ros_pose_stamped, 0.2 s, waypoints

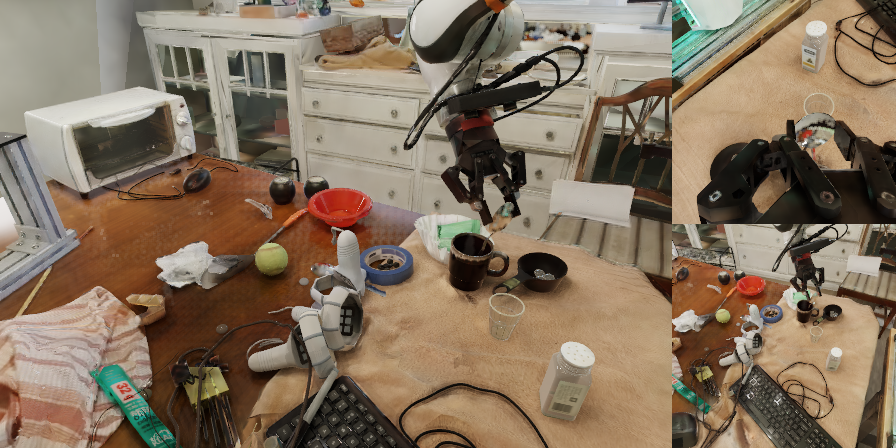R 464 -114 184, -56 42 -72, 69 72 -12, 44. Camera 371 526 523, 46 -73 -51, -85 -52 -2
pose: {position: {x: 0.4638, y: -0.1136, z: 0.1842}, orientation: {x: -0.366, y: -0.851, z: -0.086, w: 0.366}}
gripper: {position: 0.0439}

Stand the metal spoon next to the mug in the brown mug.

pose: {position: {x: 0.4689, y: -0.1179, z: 0.1813}, orientation: {x: -0.356, y: -0.854, z: -0.090, w: 0.368}}
gripper: {position: 0.0620}
